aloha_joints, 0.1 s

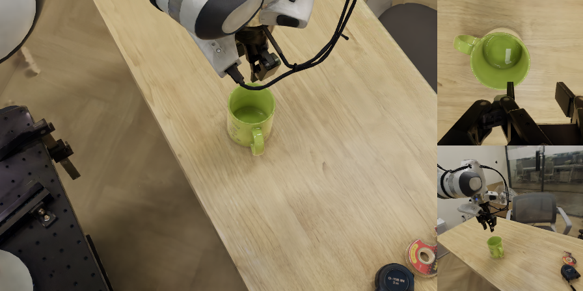R joints 15 21 1 -129 -3 152 15, 532 149 154, 2 0 -100, -5 100 0, 52. Camera 237 -289 980, 20 36 -91, 88 -48 0
[0.256, 0.373, 0.012, -2.243, -0.050, 2.646, 0.267, 0.58]

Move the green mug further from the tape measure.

[0.250, 0.291, 0.020, -2.276, -0.036, 2.567, 0.256, 0.57]
